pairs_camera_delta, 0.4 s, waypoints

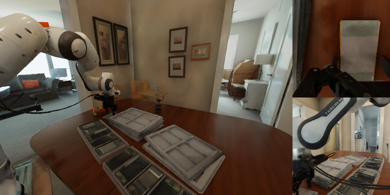R -303 138 999, -2 95 30, -88 -16 45, 72. Camera 438, -2 -96 -29

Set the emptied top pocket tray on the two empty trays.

position x=+77 y=-52 z=-68 rotation rx=-0.2 ry=+4.5 rz=+0.4 grip=-30
